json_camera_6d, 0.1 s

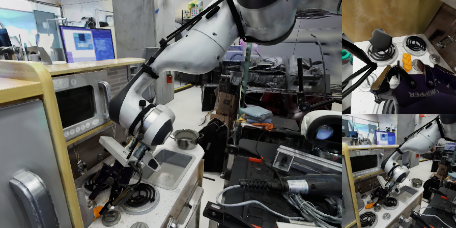R -213 262 552, -59 78 -22, -71 -37 60, 60. Camera 476, 0 -94 -34
{"arm": {"position": [-0.213, 0.262, 0.552], "rotation": [-0.386, -0.508, -0.770, -0.712, -0.366, 0.599], "gripper": 0.060}}

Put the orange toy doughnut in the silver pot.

{"arm": {"position": [-0.223, 0.273, 0.547], "rotation": [-0.386, -0.506, -0.771, -0.713, -0.367, 0.597], "gripper": 0.059}}
